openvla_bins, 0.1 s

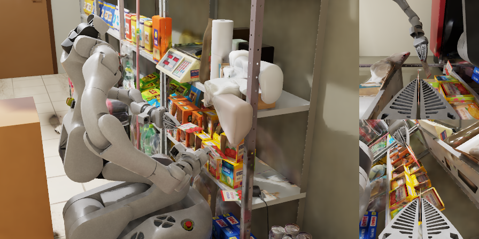R 115 133 1741, 39 -18 90, 53 -76 -38, 4. L -10 29 1942, 60 28 -75, 0 94 35, 4. Camera 915, 0 -94 -34

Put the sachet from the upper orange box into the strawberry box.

129 128 127 128 127 130 6 127 131 125 128 130 130 5
